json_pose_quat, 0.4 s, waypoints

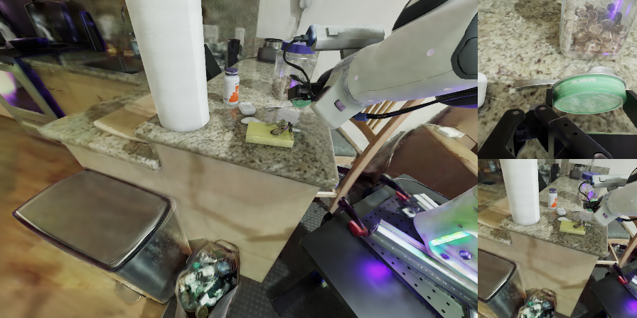R 421 178 68, 81 -32 -49, -35 -93 4, 71. Camera 97 570 238, 64 -38 -66, -47 -88 6
{"arm": {"position": [0.421, 0.178, 0.068], "rotation": [0.106, 0.851, -0.146, 0.493], "gripper": 0.071}}

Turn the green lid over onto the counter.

{"arm": {"position": [0.418, 0.158, 0.042], "rotation": [0.113, 0.838, -0.186, 0.500], "gripper": 0.031}}
